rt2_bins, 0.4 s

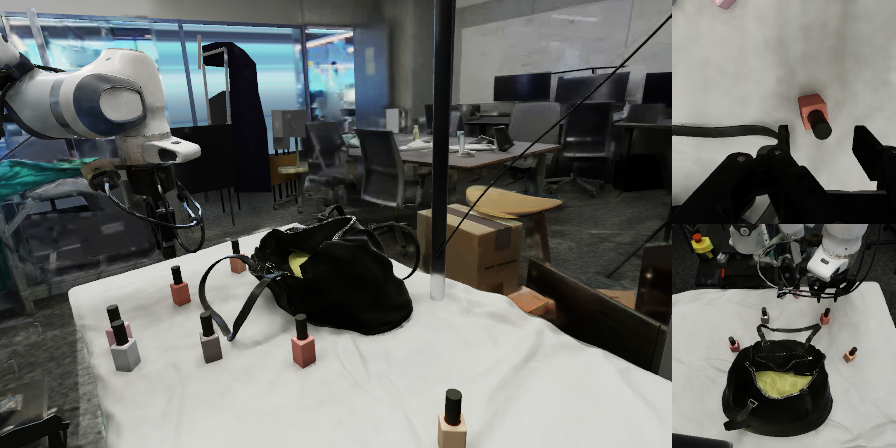R 423 299 127, 0 2 -100, -3 100 2, 50. Camera 322 -468 395, 51 80 -32, 83 -55 -5

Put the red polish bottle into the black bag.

0 129 130 126 128 128 127 109
